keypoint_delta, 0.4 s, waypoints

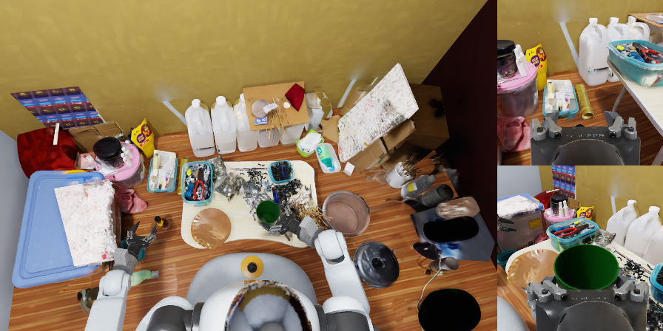R 97 1148 331, -67 55 50, 59 0 81, 89. L -412 1283 322, 12 50 86, 99 0 -14, 74. Camera 1593, 2 90 43, 100 -2 0

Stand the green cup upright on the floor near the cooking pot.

R585466512553499604583500513 L500500500505500499496500501
